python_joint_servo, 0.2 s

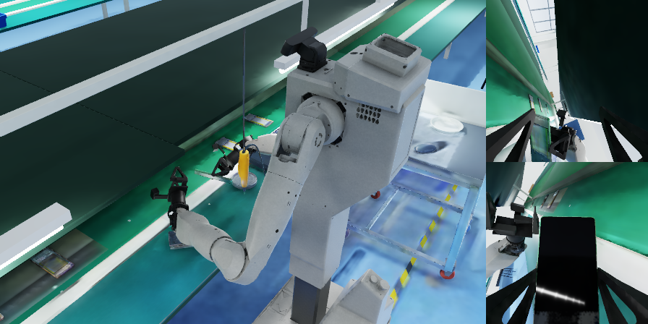R joints -9 -28 35 97 -65 -41 13, 511 23 114, 29 87 -39, 49 -49 -72, 80. L joints -3 43 -24 -92 112 17 40, 554 206 199, 67 -67 30, -35 7 93, 89. Camera -552 1298 1316, 48 -67 -56, -82 -58 0
right.servo_j([-0.153, -0.496, 0.610, 1.693, -1.141, -0.719, 0.235])
right.gripper.move(0.080)
left.servo_j([-0.058, 0.750, -0.413, -1.612, 1.947, 0.292, 0.696])
left.gripper.move(0.089)

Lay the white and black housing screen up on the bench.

right.servo_j([-0.241, -0.561, 0.696, 1.682, -1.029, -0.739, 0.316])
right.gripper.move(0.039)
left.servo_j([-0.061, 0.758, -0.416, -1.613, 1.948, 0.301, 0.690])
left.gripper.move(0.090)
